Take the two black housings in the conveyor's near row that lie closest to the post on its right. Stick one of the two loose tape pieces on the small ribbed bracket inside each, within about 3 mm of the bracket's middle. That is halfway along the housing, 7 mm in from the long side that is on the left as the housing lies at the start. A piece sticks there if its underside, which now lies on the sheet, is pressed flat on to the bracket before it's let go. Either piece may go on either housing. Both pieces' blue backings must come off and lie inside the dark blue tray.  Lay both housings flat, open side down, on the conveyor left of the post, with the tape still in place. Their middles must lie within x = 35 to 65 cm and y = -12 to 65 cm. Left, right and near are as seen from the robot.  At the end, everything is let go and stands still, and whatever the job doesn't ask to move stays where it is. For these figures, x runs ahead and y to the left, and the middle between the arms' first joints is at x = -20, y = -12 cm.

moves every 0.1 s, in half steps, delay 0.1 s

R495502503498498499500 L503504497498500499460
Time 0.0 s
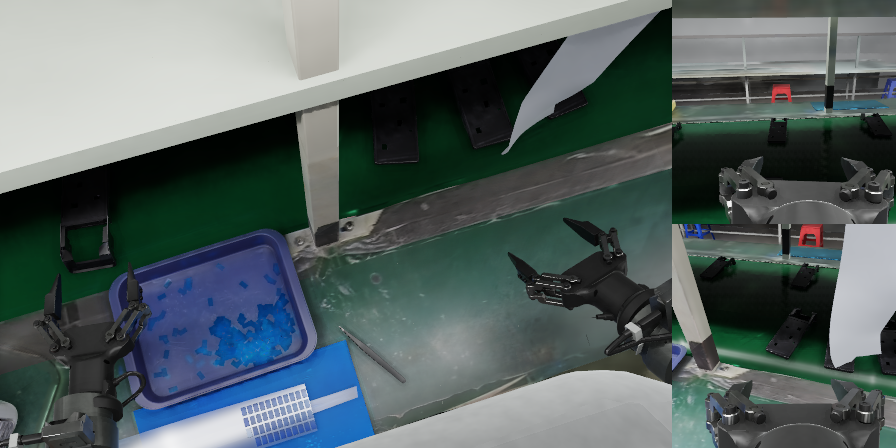C572 R566717320461561569587498550090e622647183 L424712308484525596599499517089e451692150

R492504506495498496500 L507506492494500498460
R483504516492494493500 L516514482488498497460e479486486
R468504524488490490500 L524516476484498497460e474482482
R453508539483488487500e578510631 L539526466476500495467
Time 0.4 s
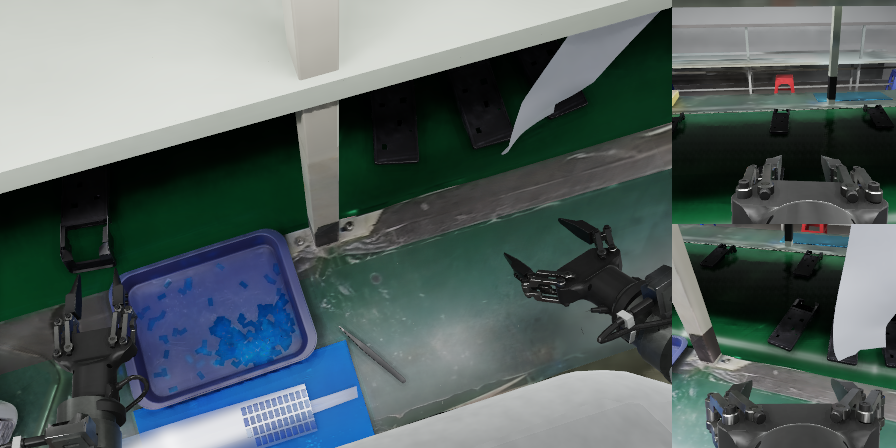C572 R564720321463569563586498552090e628648194 L426715305483533593598499518033e450690148

R440510547482486484500e590500678 L543528458471500494480
R427522556480484482500 L551534448465498492493e495490490
R425530566480488482500 L557538441461496491500e428486498
R428538569482490482500e527404787 L567546436457498490500
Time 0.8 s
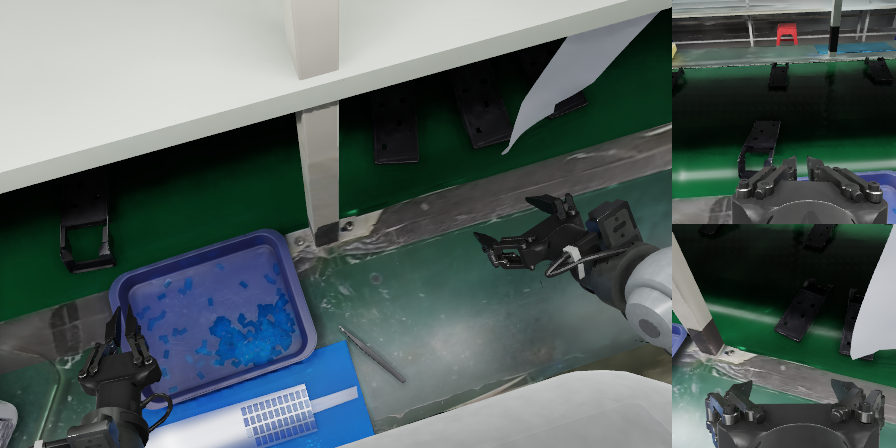C572 R551726333469582548584500555090e639639239 L436725292483560578597497523013e436687150

R433540574488494484500 L571548435455502491500
R444548577496504486500 L571564427446502491500e300488623
R452554578501510488500 L573572421443502490500e368514632
R459568569505514491500 L567576426443500490500e433534624
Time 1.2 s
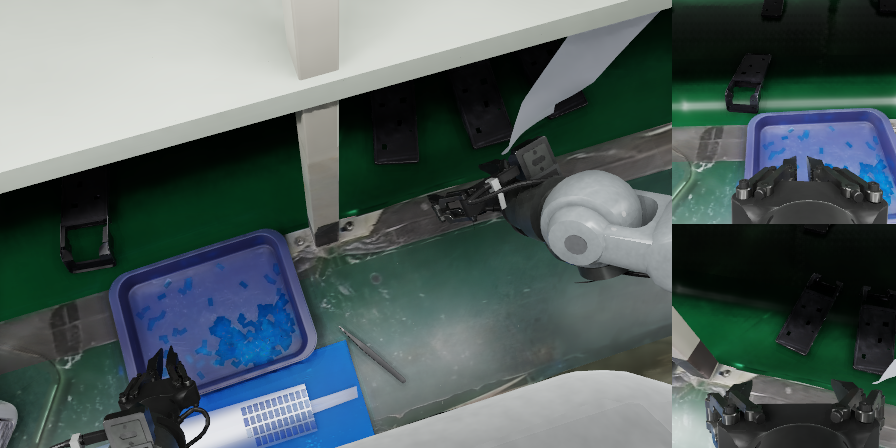C572 R540734350476584549589498546090e629622285 L450738278489585552597497526013e410687167

R458576567509520496500 L562578439446500491500e484548604
R461578562514526502500 L553574455455498489500
R464576558517530505500 L549574460458496488500
R470570545515528506500 L518566468463500500500e400434687
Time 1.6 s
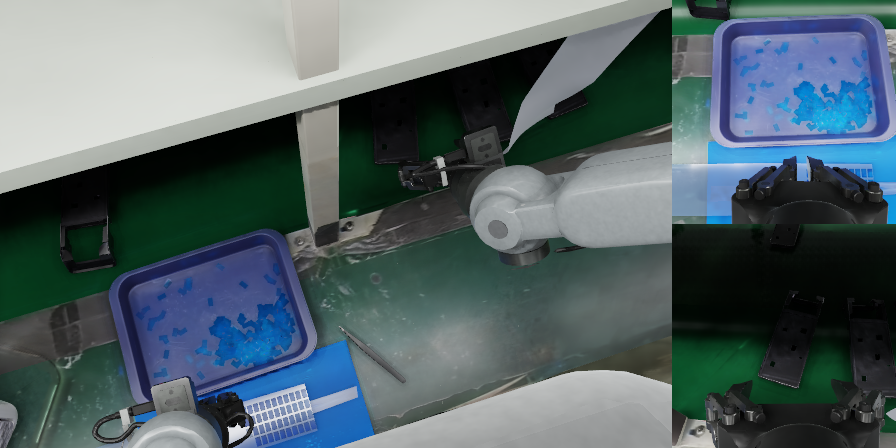C572 R534745364485577562596497527090e611622307 L462751268498597524596495529013e398688190

R472564538513524506500 L517564472465500498500e465472621
R478550531512518503500 L512552481473498498500
R481540524510514503500 L517540486480498496500
R485528514506510502500 L511526491488500497500
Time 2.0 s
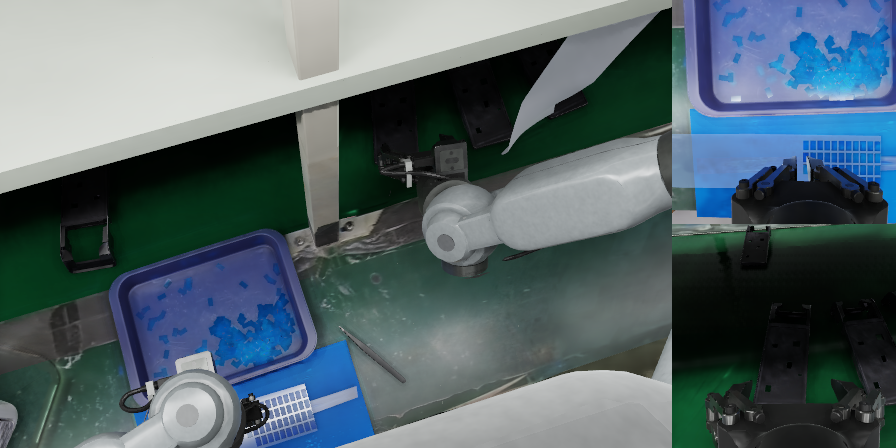C572 R530754372492570571599499512090e599632316 L466761263500600504595499530013e389683211

R490520507502506501500 L506518493492500498500e492486535
R494508505e501520498 L505508497e489484532
Re507514496 L495504503
R504504499 L496502499
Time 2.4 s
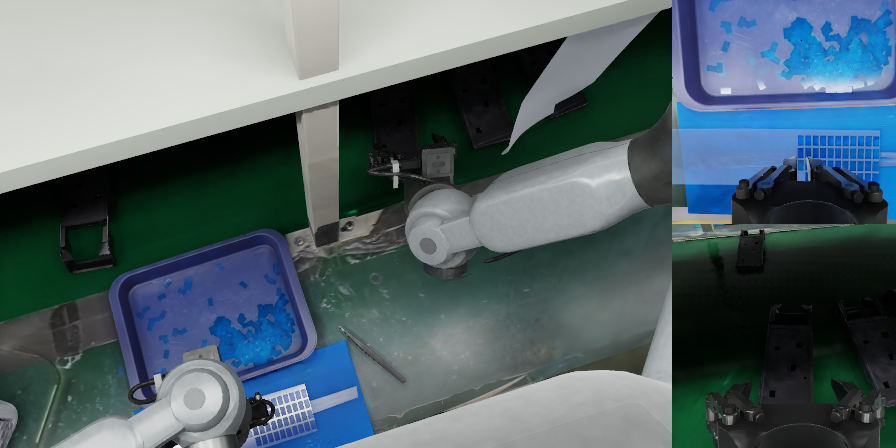C572 R529756373494569572600499509090e596636317 L467763262501600501595499530013e389682215

R504502499
hold
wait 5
R496506505 L500512500
R494512513500504500500 L502524501
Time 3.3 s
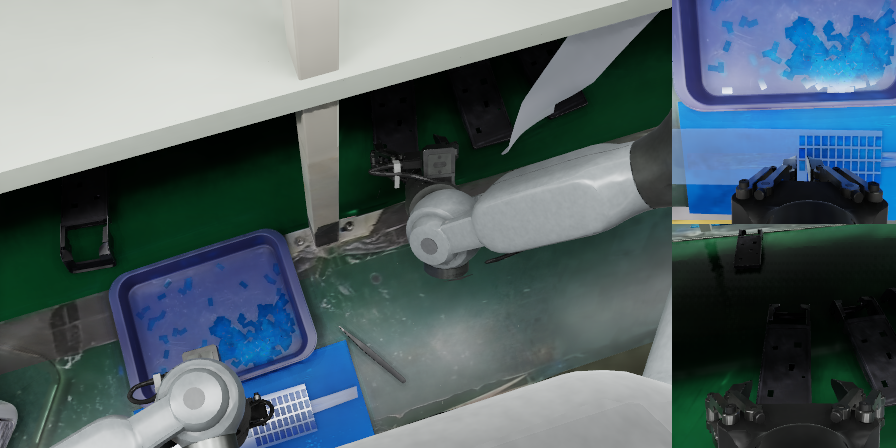C572 R529757374495569572600499508090e594638317 L467765262501600501595499530013e389682216

R488528528500508500500 L502530499
R482540541500510500500 L507530498e497492524
R483552539500506500500e467552505 L505524497e493486531
R485560531498504499500e471556498 L499516502
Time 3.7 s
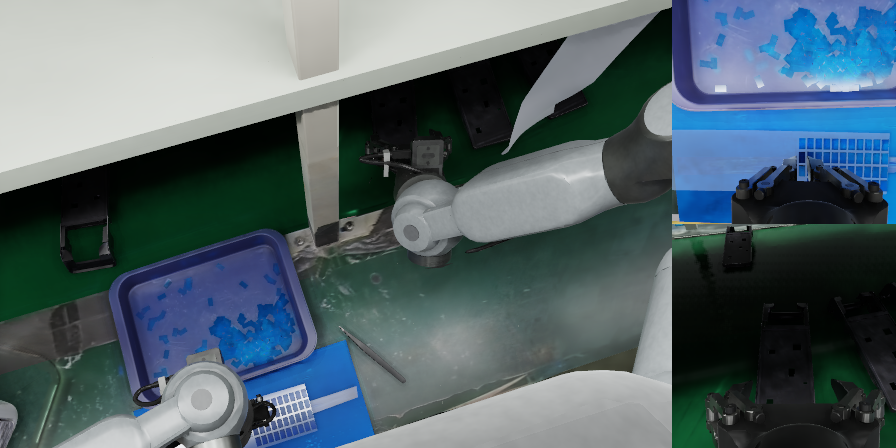C572 R527765381499570572600499503090e590644318 L467770262501600501595499530013e389681217

R496556515 L502508501
R495542509 L502506501
R494530505 L502506501500502500494e493488523
R496526505 L502506501500502500494e492484527
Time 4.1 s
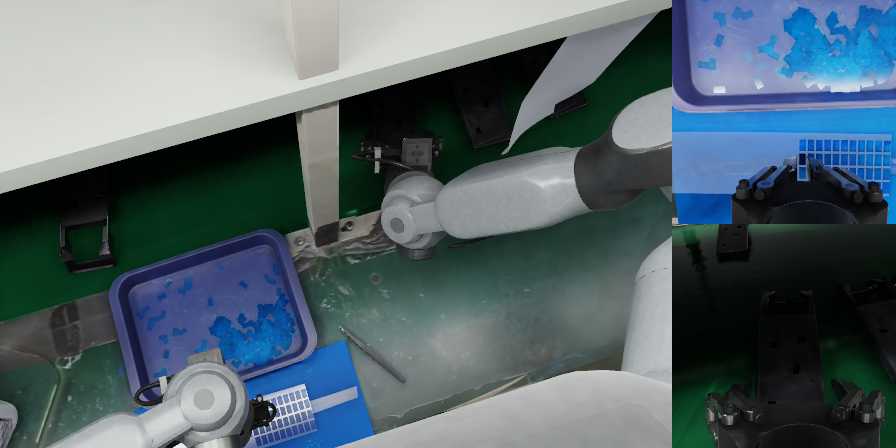C572 R527772383500570571600498502090e587650318 L467770262501600501595499530011e388680219

R495514503501500502465 L500506500
R498504499499500502465 L501506498
R496500499500500500476 L501506498
R498500499500500500480 L501504498
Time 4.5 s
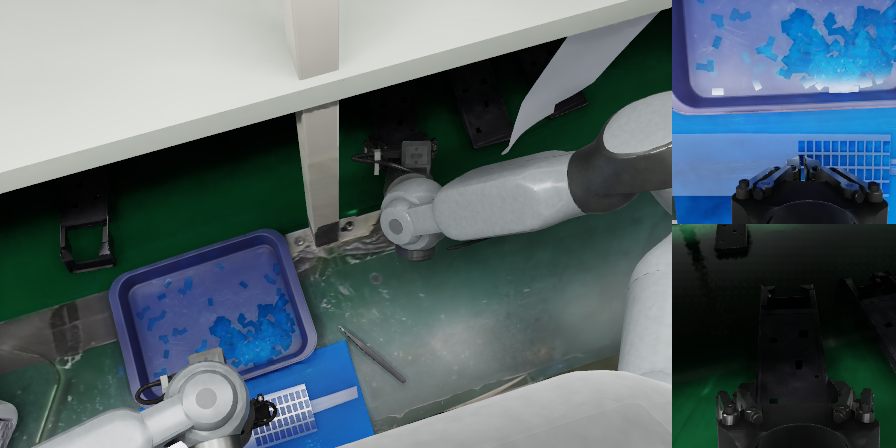C572 R527774384500570571600499502077e586652318 L467770262501600501596499529007e387678222

R496500499500500500480 L501504498
R498500499500500500480 L501506498
L501492498
L501478498
Re508508494 L501468498
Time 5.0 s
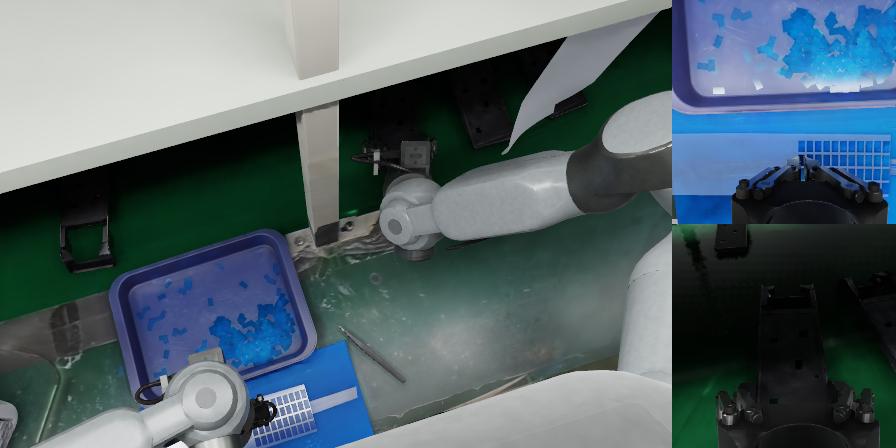C572 R526774384500570571600499502077e586652318 L467769261500600500596500529007e387677223

Re510510495 L505464504e487476523
L503478503e491480522
L501492504
L502498499
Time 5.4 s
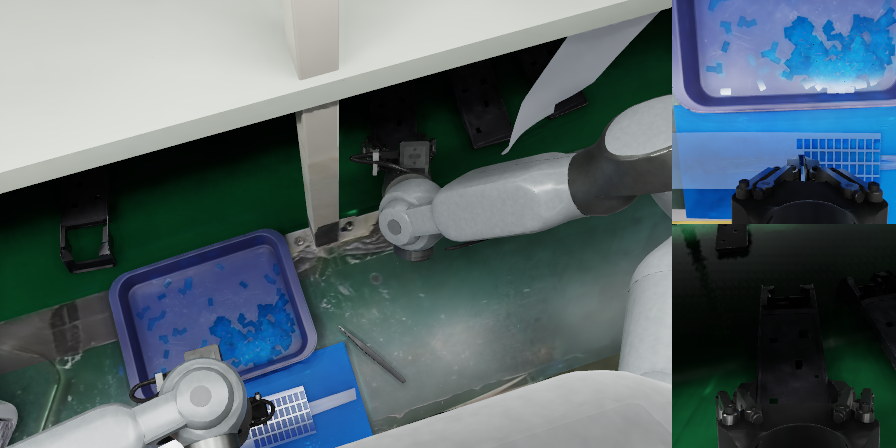C572 R526774383500570571600499502077e586653317 L467765262501600500596499529007e385675225

L504498499
L504498499
L504498499
hold
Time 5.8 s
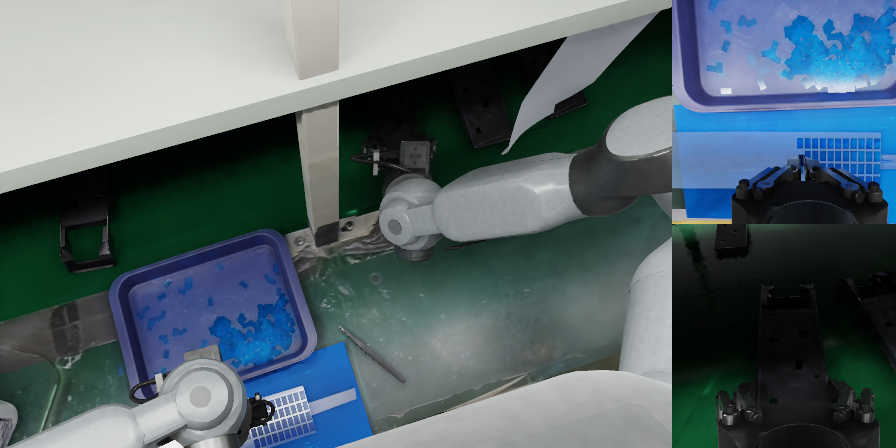C572 R526774384500570571600499502077e587653317 L467765262501600501596499529007e385675225

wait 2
R500496492500496500490 L500496500501498498500
R503490484500494500490 L498494499
R511478464499488502490 L491484502504496495500
R515466450499482502490 L489478501505496491500e472458488
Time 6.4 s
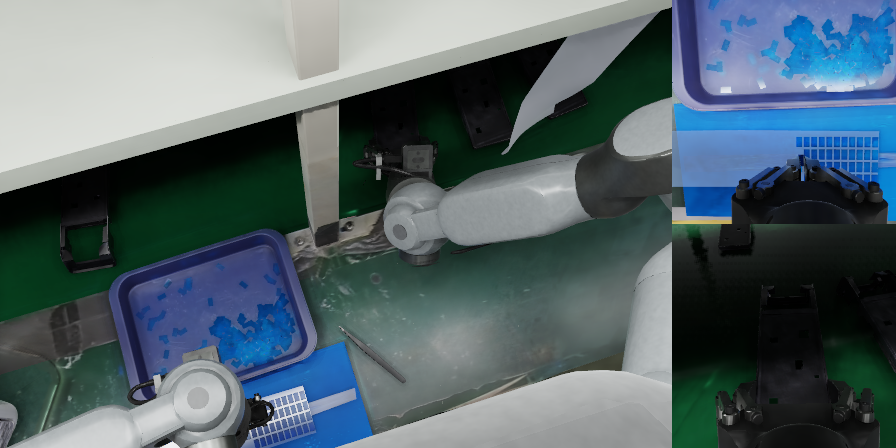C572 R527772380496570571600499507077e591650316 L467763262503600502595497530007e383672223

R526458424499478504490 L485468502506494487500e463444477
R531452407498474506490 L482460503506492485500
R539452388495472509490e617454436 L479450502509490482500
R543450381494472513490e625454415 L479444506511490478500
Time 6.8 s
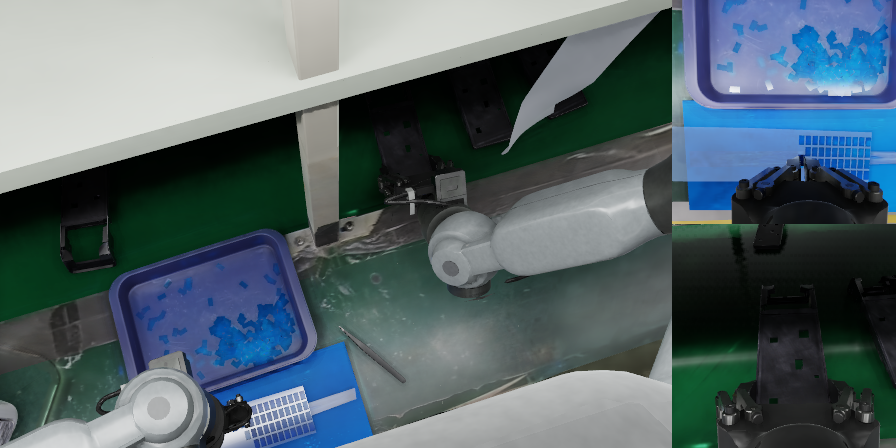C572 R530763362478570568596503528077e607642308 L464755262515599507592484535007e377661214

R546452376493476517490 L479434508512488474500
R546452376491478518490 L480428513515484471500
R542450377487480523490 L483426516516482467500
R539446380486482527490 L488426519516484465500
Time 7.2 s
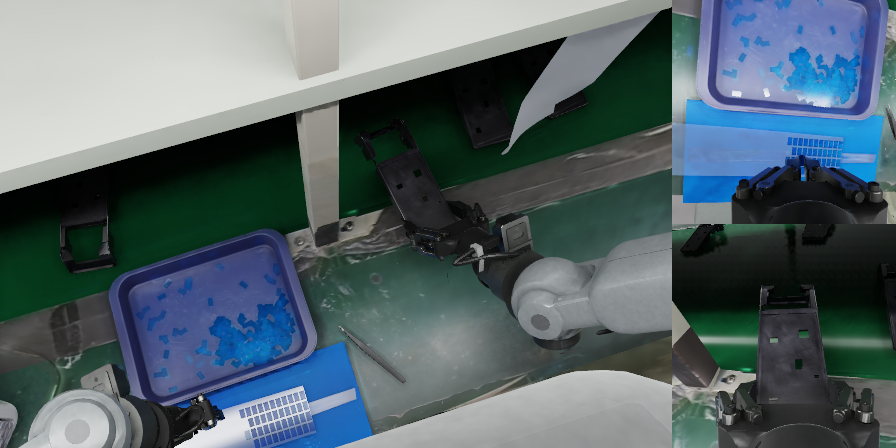C572 R536753332452569554585522548077e631632282 L461739265538590521580457542007e372642194

R534446385482482532490 L491430522516482465500
R526444389477484537490 L497432524514482467500
R516448411475488536490 L505438524514484467500
R500452427473490534490 L508440529516482465500
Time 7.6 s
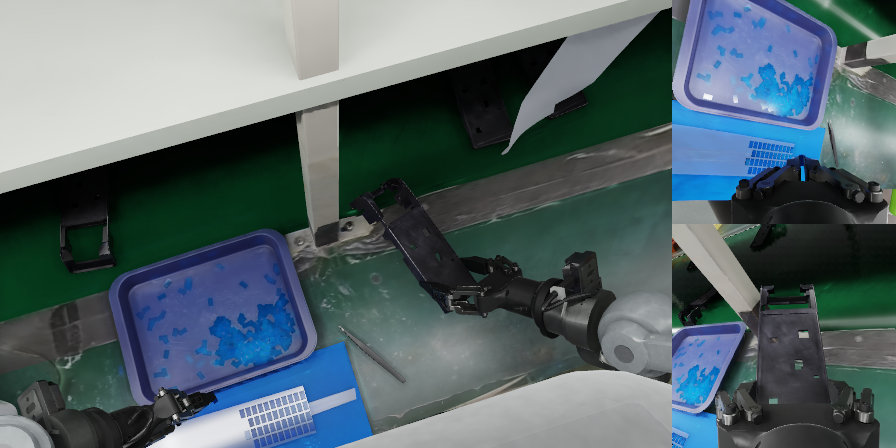C572 R537742308428561532567552553077e643627258 L463724271557573537559432543007e372629182

R473456434467488536490 L508448529514482467500
R453456432459486540490 L509450532512482466500
R432456441454486543490 L510454530511484470500
R419460443448488541490 L507462527512484474500
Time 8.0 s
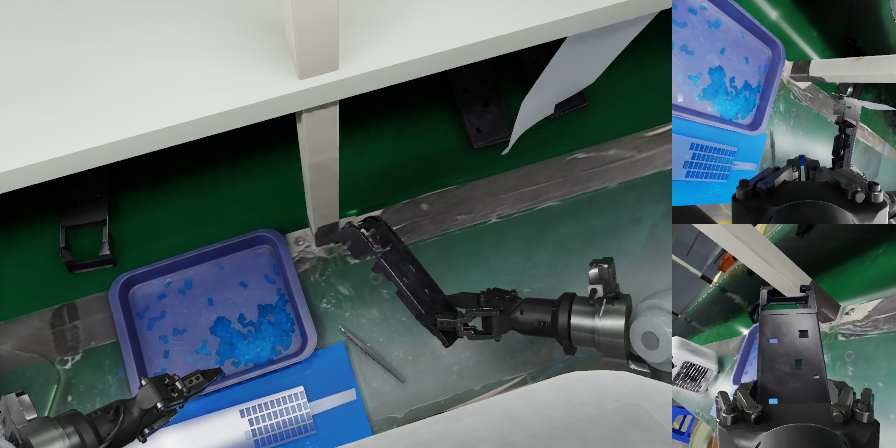C572 R528733296411545512546580539077e642627260 L466713277567556549538418542007e373626179

R409464447447488541490 L512470524509488478500
R404466451446490543490 L512478522506490481500
R401472453445492540490 L517486528507492483500
R400474450443492540490 L522494525506494487500
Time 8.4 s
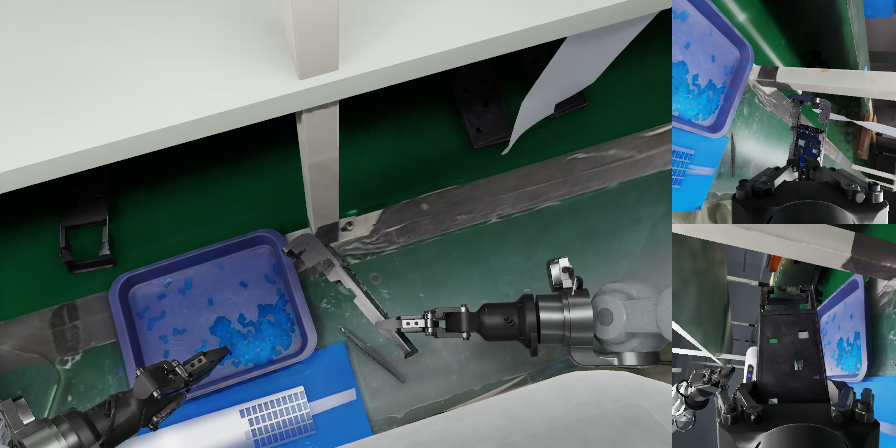C572 R510724289401516497516599504077e630635285 L470707283570542558522410538007e373628181

R407476454446492536490 L524504526502496492500
R414480460451494532490 L524508526502496494500
R430484469461496526490 L522512523
R443486473469496520490 L522514519
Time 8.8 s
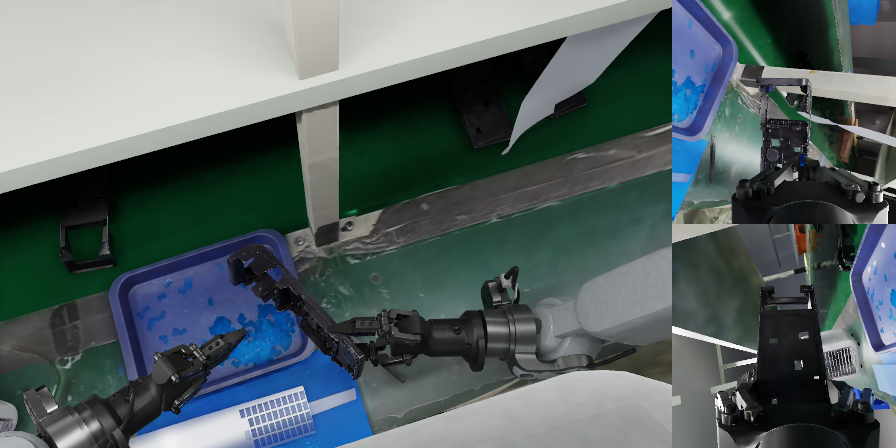C572 R493719283401490494493595470077e615648301 L475708288571537560517409537007e372634186

R461492483480498513490 L514512515
R474492488489500509490 L509508511
R489496495494500505490e498518493 L502506507
R495498496e505510491 L499502504
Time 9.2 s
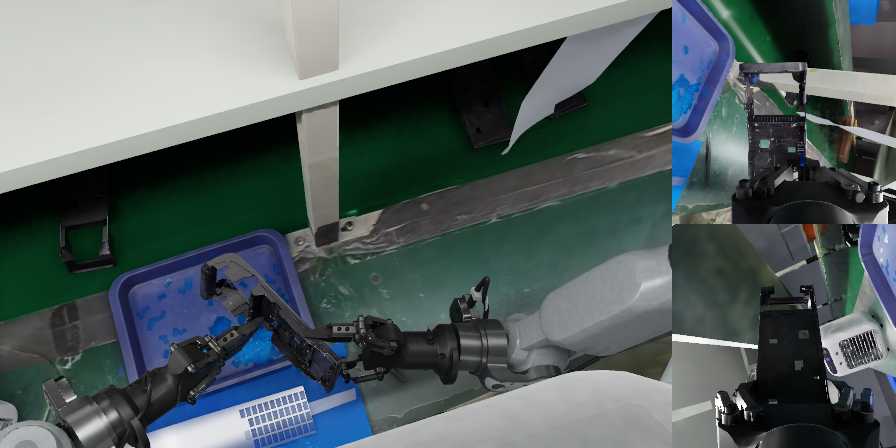C572 R488717280402483495487591460077e609655304 L478709290571537560517409537007e371638189

L495502503
L496502501
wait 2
L504506507
L509512513500498500500
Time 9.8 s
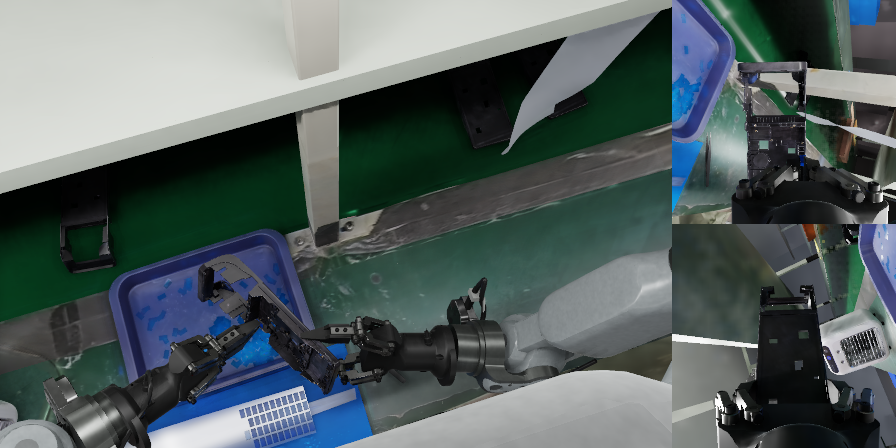C572 R488717280402483495487591460077e610656303 L478710291570538561517409537007e371640190

L516512515
L518512516
L517510513
L516506511
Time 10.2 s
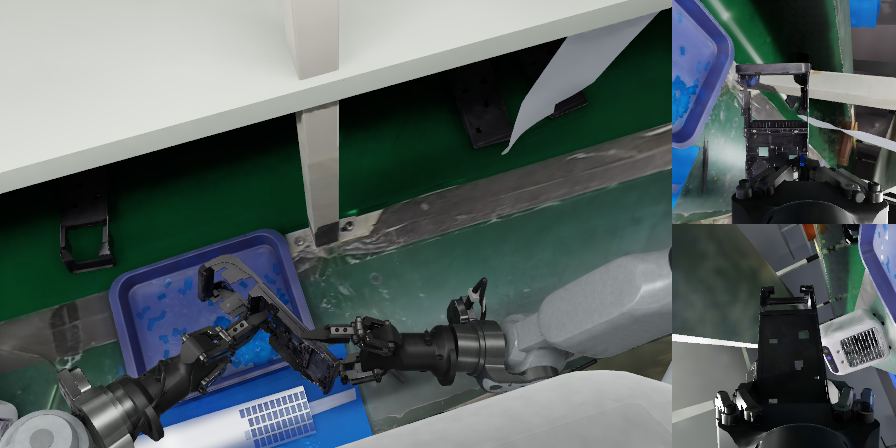C572 R488718280402483495487591460077e610656303 L481712294570538561517409537007e371644194

L512504510
L510504509
L507502506
hold
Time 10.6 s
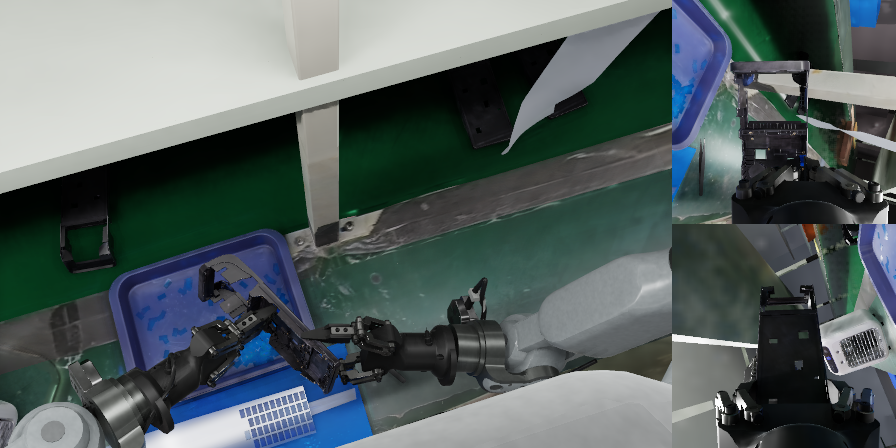C572 R488718281402483495487591460077e610656303 L483713295570538561516409537007e371646195

hold
hold
L502500501501498498506
L501500498501498498506
L499502496
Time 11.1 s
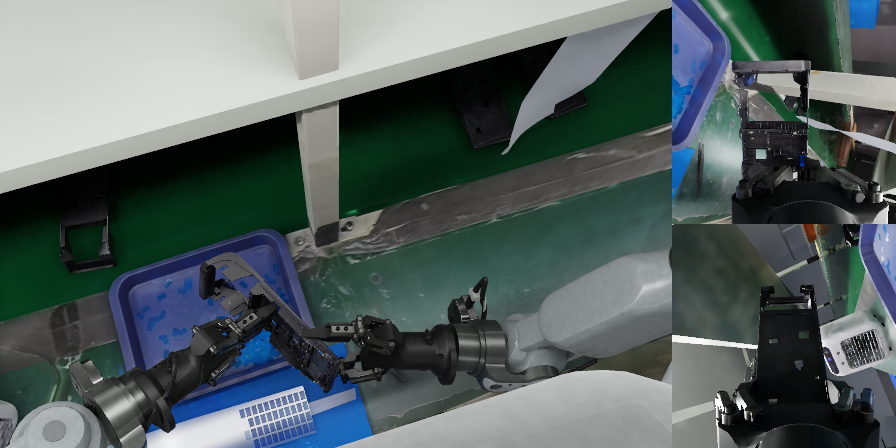C572 R488717281402483495486591460077e610656303 L482713295570537561516409538011e371646196

hold
L495498494
L492494491
L493496494
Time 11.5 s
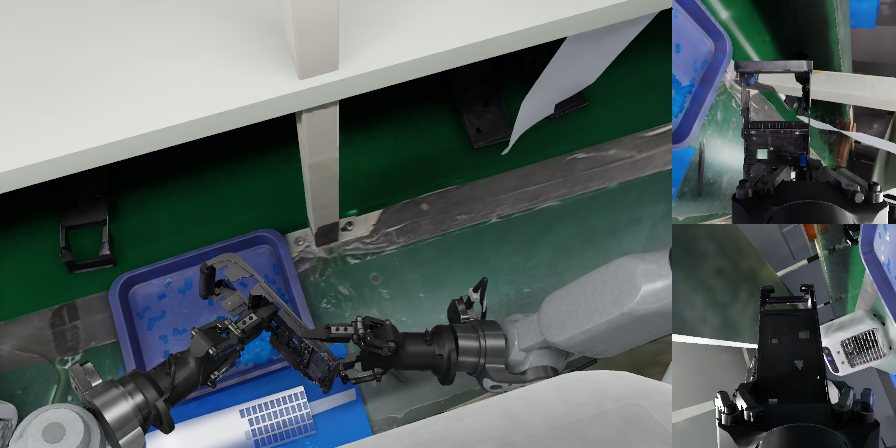C572 R488717280402483495486591460077e610656303 L482713294570537561516409538012e371645195

R501502502 L499498496
R503502505 L501498496
R501502504 L501498496
R501502504 L501498496
R501502502 L501498496
hold
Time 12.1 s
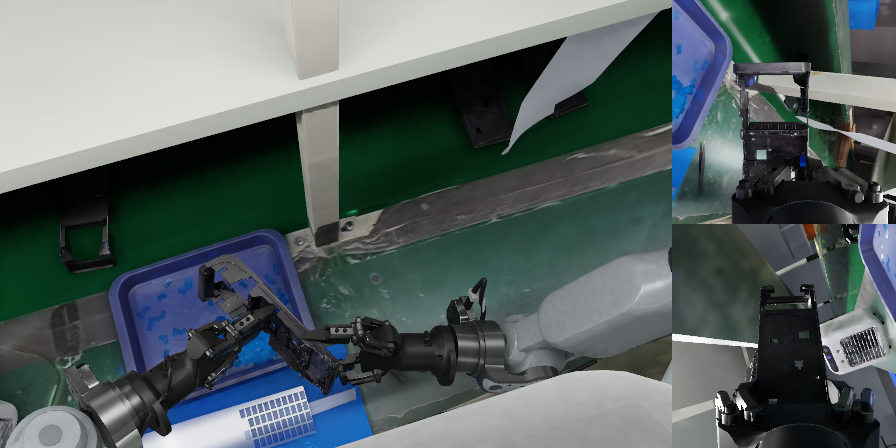C572 R488717280402483495487591460077e610656303 L482712294570537561515409537012e371644194

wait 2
L497498497
L493496494
L497498497
hold
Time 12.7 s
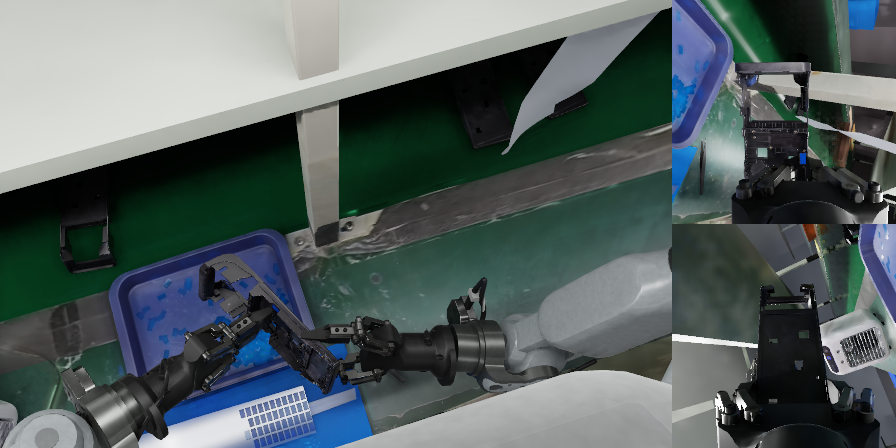C572 R488717280402483495487591460077e610656303 L481712293570537562515409537012e371644194

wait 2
L505502504
L510506507
L506506508
L501504504
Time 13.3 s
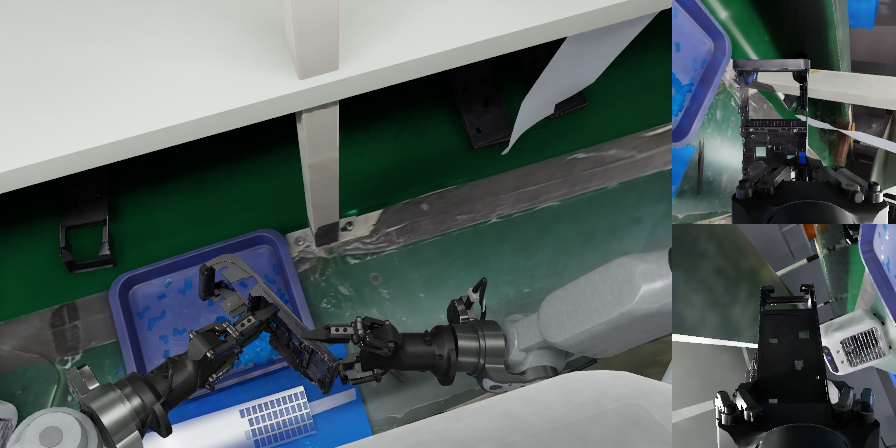C572 R488717280402483495487591460077e610656303 L482712294570537561515408537012e371645194

L498502501
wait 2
L499502502499500502495
L499502502499500502495
hold
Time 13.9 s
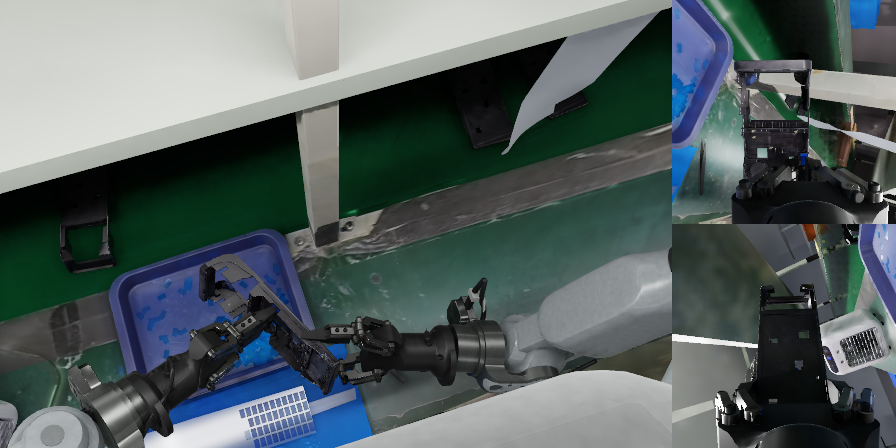C572 R488718280402483495487591460077e610656303 L482713294570537561516409538006e371645195

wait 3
L498498499
L496498499
L492496493
L489492488
L482488482
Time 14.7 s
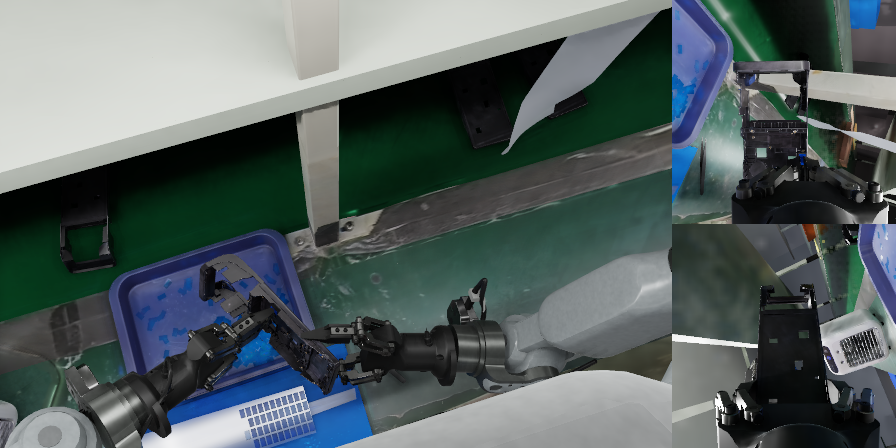C572 R488718280402483495487591460077e610656303 L480712293569538561516409538006e371643193

L481484478
L483488480
L486488483
L493492490
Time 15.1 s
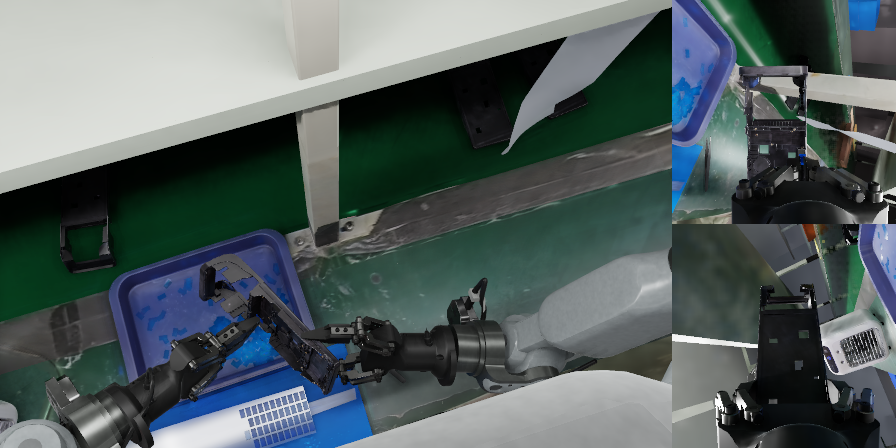C572 R488718280402483495487591460077e610656303 L477710290569538561516409538006e371638189

L499496496
L503498497
L503498497
L503498497
L503498497
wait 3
R496502505505502497490 L492496493
R495506511507502496490 L483492487
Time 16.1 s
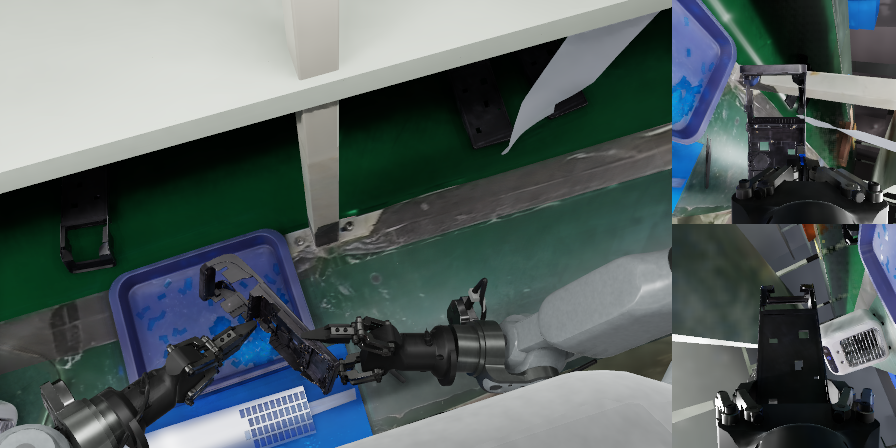C572 R487718281401484495487592462077e610655303 L476709289570537561516409538006e372634186

R486512525517506490490 L467488476
R479522536528510483490 L456484466499502502500
R470524552536514475490 L451500469495506509500
R465528563542516469490 L454510480493508517500
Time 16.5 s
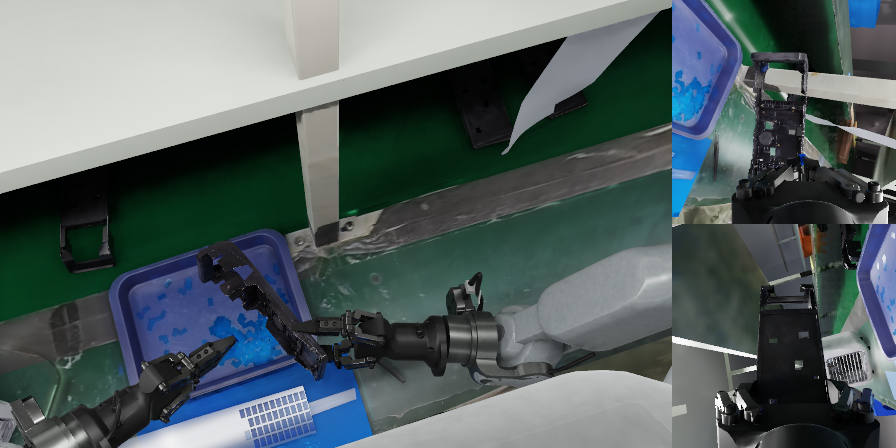C572 R483723287400498500498598480077e611652303 L469707282571540558519410539006e372629181

R460528574548518464490 L454532499492512527500
R455530575549518460490e497480510 L455552510489516532500
R453528576548518456490e482486520 L453570520486522542500
R451528575546518455490 L449582525484526547500
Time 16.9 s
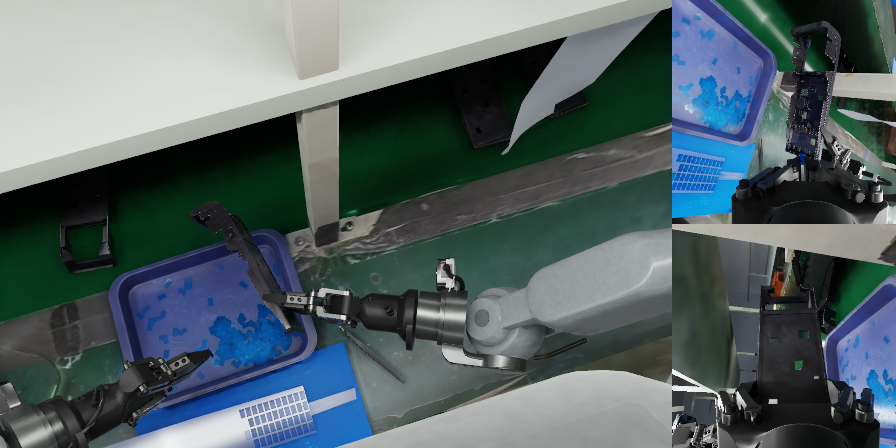C572 R475734307407530522534592517077e606647308 L459721281563566541550425543006e372632185

R446524572543518452490 L448586529484528549500
R443528567542516450490 L446592528481530553500
R441526566538512449490e376498562 L450588529481528551500
R442530571537512446490e365508550 L454586530484526547500
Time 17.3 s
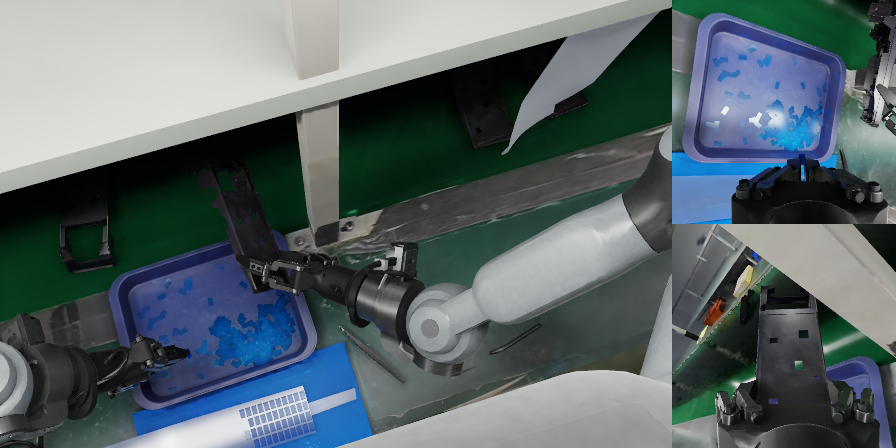C572 R469741321426551543566568532077e590645317 L449738285542588521579453539006e371643199

R452532594535514444490 L464582525487520536500e515566584
R453536603531510442490 L473578521488516526500e517556570
R457534611530504448490e381508515 L481574515491510518500
R471546612524504453490e417532499 L485570514494506513500
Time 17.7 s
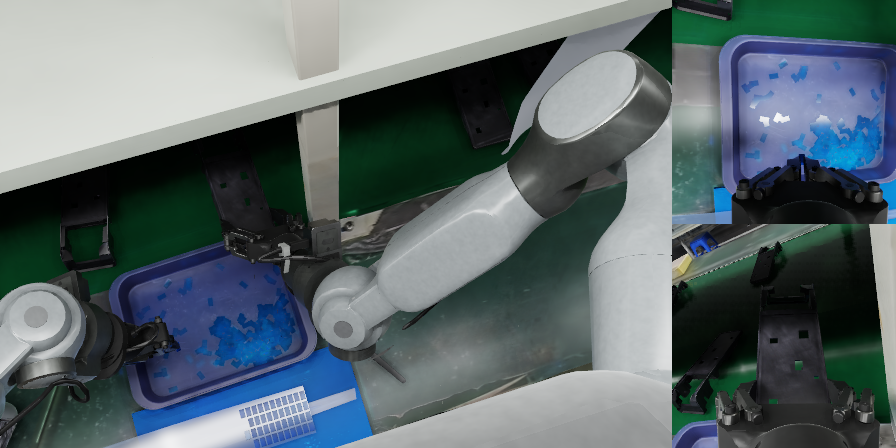C572 R463749343455565562589526537077e564645324 L443754289525597509592474531006e374655214

R490568605514508465490 L491570510497502510500
R491576595511506470490 L495570509
R494578571506504479490 L500552506e508506531
R491576552504502487490e467564476 L496536505e502496530
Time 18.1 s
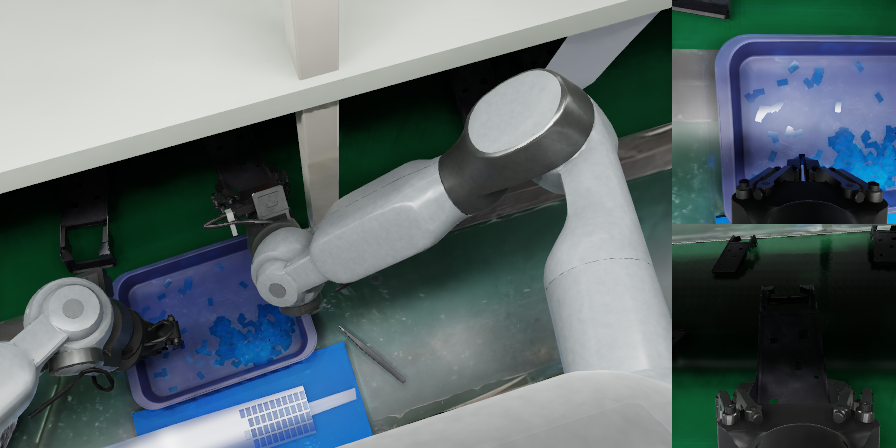C572 R461764364473567569594502535077e551653322 L442768290521597507593478530006e376660220

R498564529502502492490e488562478 L496514507
R503550511 L497506503
R500534500 L501500504
R500526500 L501500504e496484520
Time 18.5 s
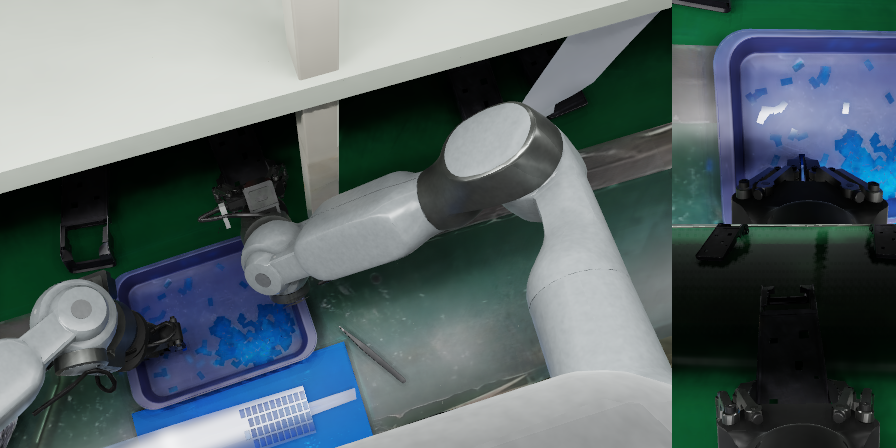C572 R461772366475567570594500534077e548660319 L442769290521598507593478530006e376659222

R501516498 L499500504e497484518
R501508498e506514495 L499500504
R501506498e507512496
R504506499
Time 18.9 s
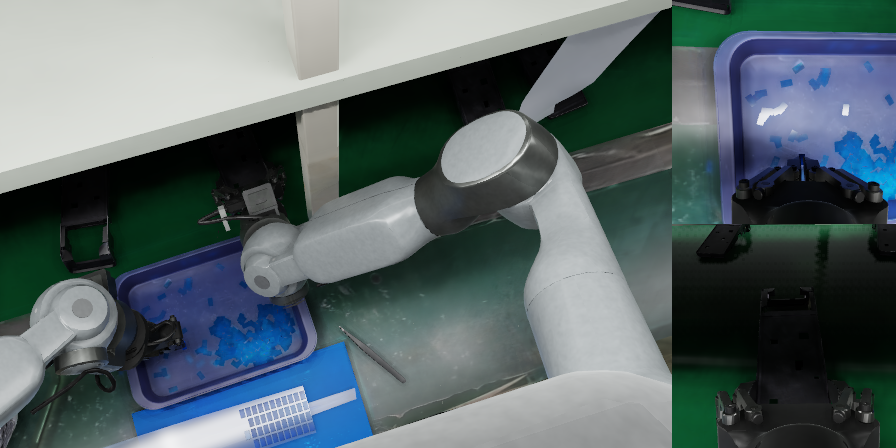C572 R460774366475567570594500534077e548662319 L442769291521598508593478530006e376658223

R506506500
R506506500
R506506500
R506504500
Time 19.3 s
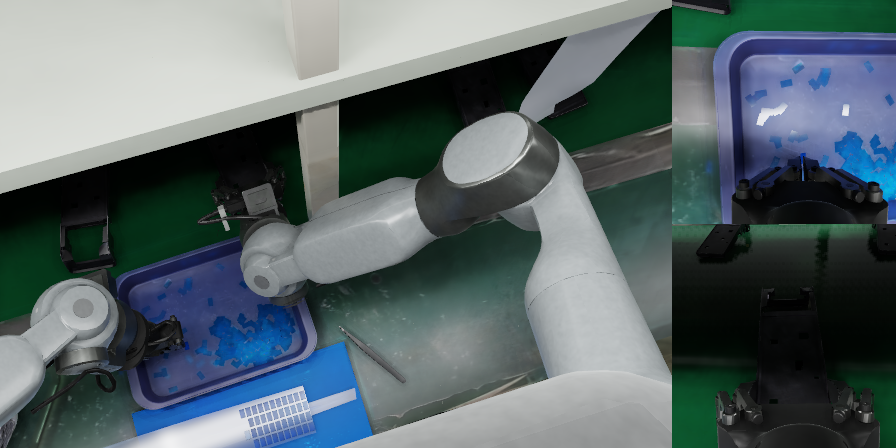C572 R460774366475567570594500534077e548662318 L442769291520598508593478530005e376657224

R504504499
R504504499
R504504499
R502502499
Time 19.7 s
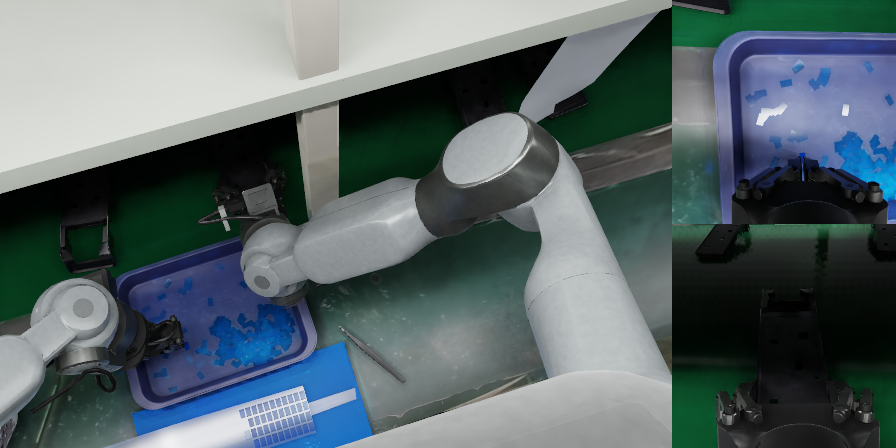C572 R461774366475567570594500534077e548662318 L442769291520598508593478530005e376657224

hold
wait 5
R502502499500500500514 L500500500498502499509
R502502499500500500514 L500500500498502499509
R500500500500500500511 L498500501500500500506
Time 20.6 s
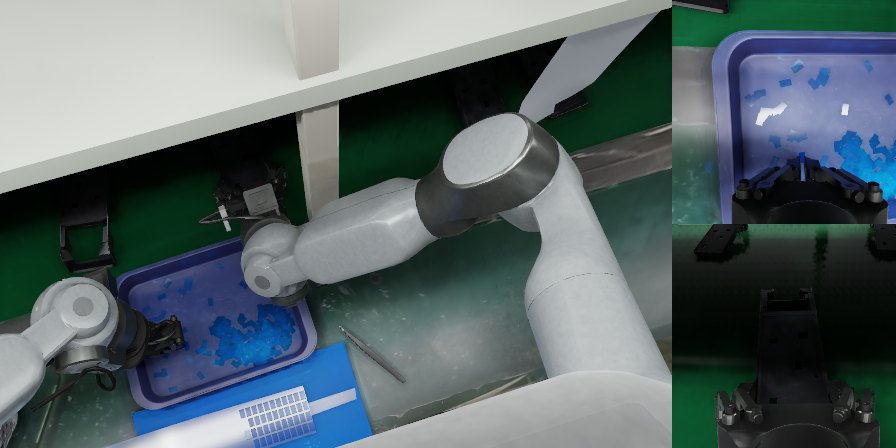C572 R463775366476568569594499533087e549663318 L442769291521598507593478530012e376657224

R489490503
R489490503
R491492504
R493494502
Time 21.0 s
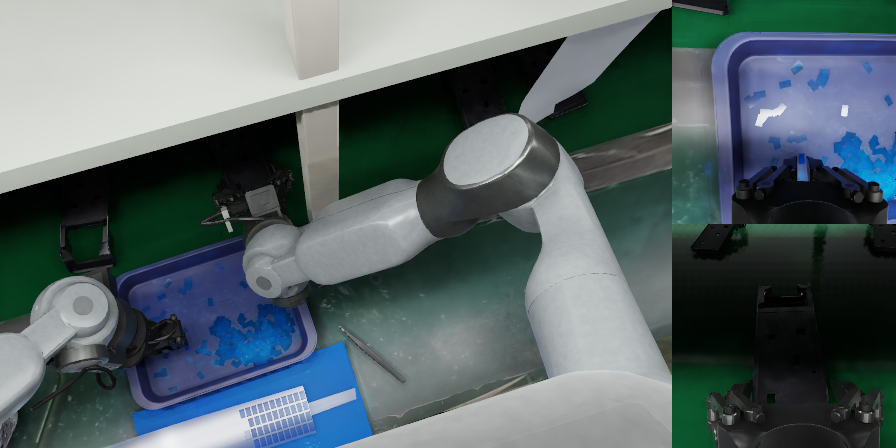C572 R462775366476568570594499533089e549662318 L442769291521598507593478530013e376657224

R497488495
R502482486501498498500
R508472471502498499500
R511464462502498499500e523490507 Le496484513
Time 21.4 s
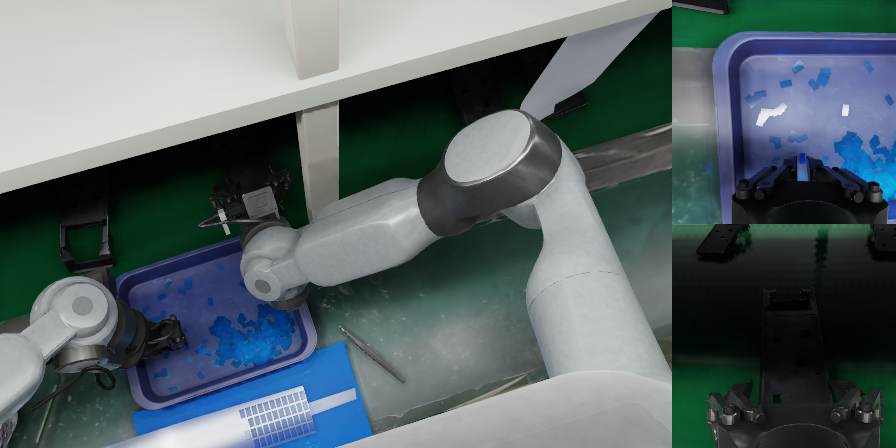C572 R462770362475567570594499534089e550661319 L442769291521598507593478530013e376656225

R503456438503496497500e519492506 Le497480518
R497448424503496497500
R496450407502492499500
R502450407502490499500
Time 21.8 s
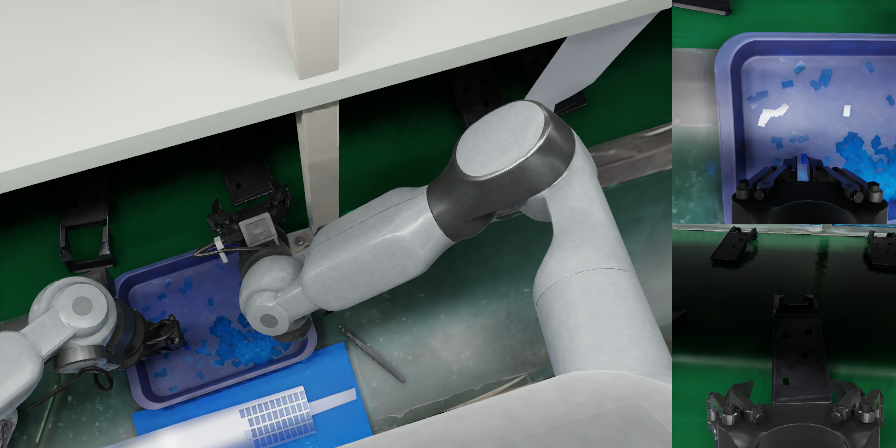C572 R462761350475565572593496536089e551658320 L442769291521598507593478530013e375655226

R519456397503488497500
R531454392502486499500e527502500 Le497478518
R544466400500482500500e554504501 L502490499e496474515
R559478413495482503500 L500480494
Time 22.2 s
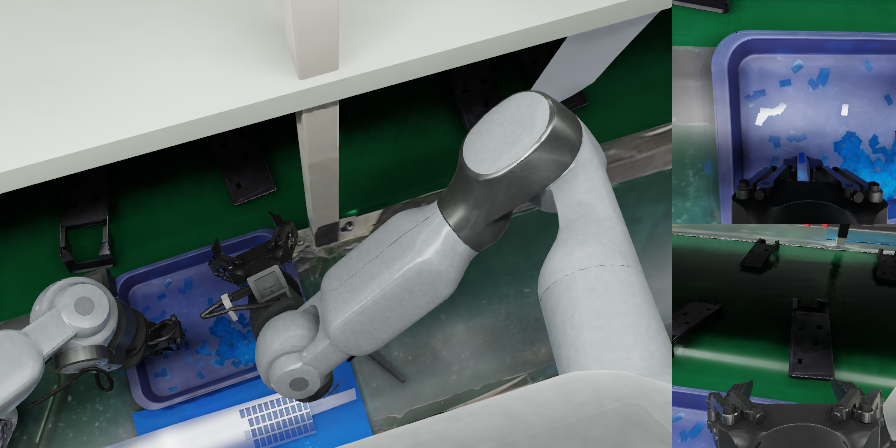C572 R468750327466563570588495547089e558654322 L442768291521598507593478530013e375652226

R581482430493480502500 L507456483
R591478443493476504500 L507440477
R599480468491478504500e645450490 L522438469501500502500
R603484488491480502500e657440477 L532446461500500506500
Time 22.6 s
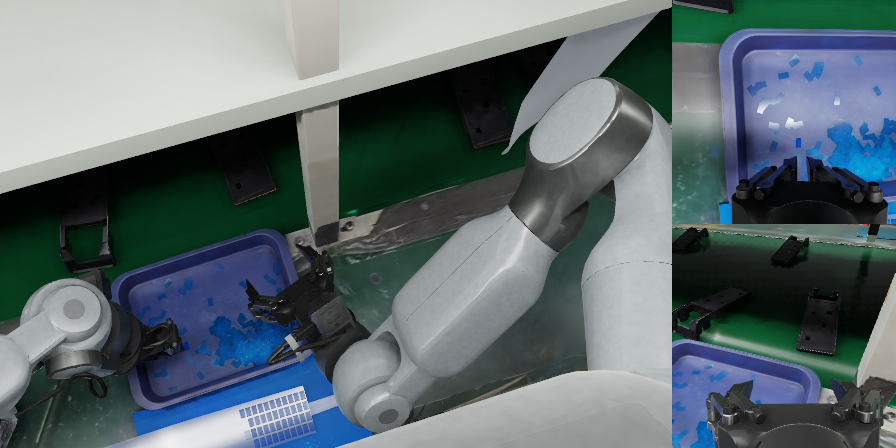C572 R483746316451565558577502564089e578647320 L444758286518598507593481530013e373649225

R607488512494490500500 L554466445495502509500e500492513
R605490524495498496500 L563482435495502511500
R607490527501510496500 L579492421494504513500
R609490527506522495500 L585498414494504515500
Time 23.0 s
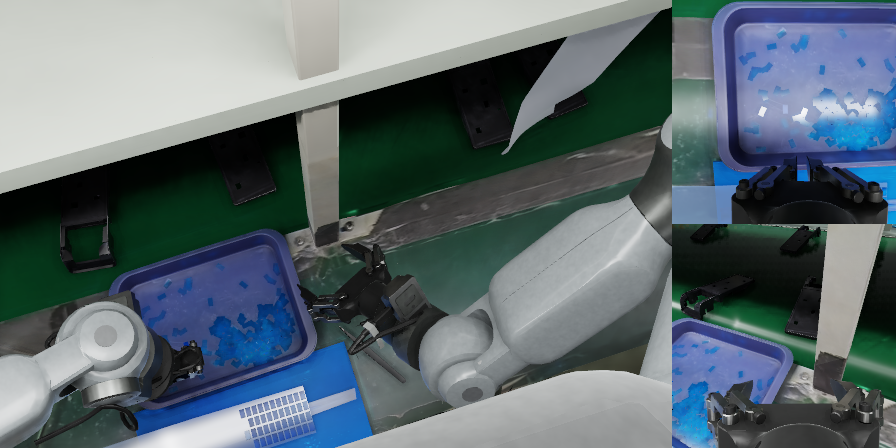C572 R499743319450566556576503565089e599639315 L453754275509600504594490532013e375650229

R622502523506526495500 L577510420495504511500
R630504527507526498500e597498430 L561522432495504509500
R643514538508526500500e609494411 L541536445496502507500
R646520542507524504500 L534544456
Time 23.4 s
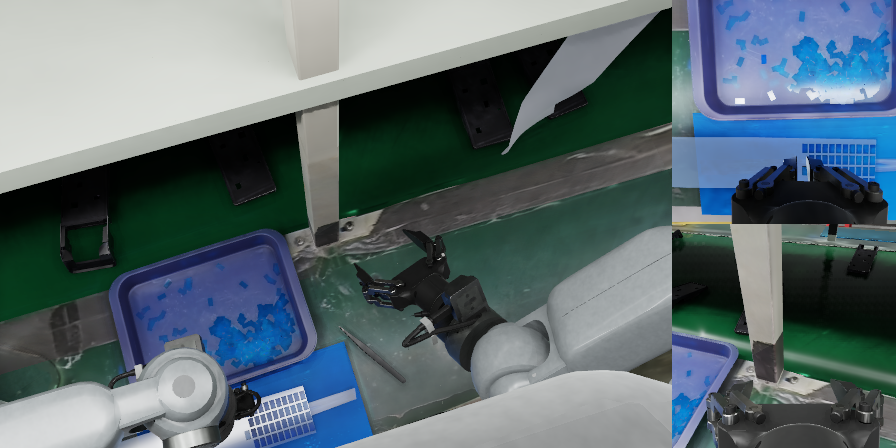C572 R522742325459562567585500552089e615636304 L466758263501600502595498530013e380659237

R646530557510526503500 L513538468
R640530570512528501500 L506528479
R618536574512524501500e533512458 L500516492e505492520
R605540576512524503500e519522470 L500508494e503486524
